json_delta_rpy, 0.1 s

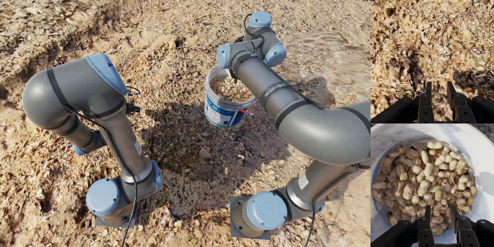R 566 -217 270, 0 0 -100, 18 -98 0, 30. L 504 313 62, 58 -12 -81, -11 -99 6, 24. Camera -125 2 1017, 50 2 -86, 7 -100 2

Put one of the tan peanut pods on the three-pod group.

{"right": {"position": {"x": -4.0, "y": -3.4, "z": 21.6}}, "left": {"position": {"x": 3.3, "y": -21.3, "z": 1.9}, "rotation": {"roll": 0.5, "pitch": 4.4, "yaw": 1.3}}}
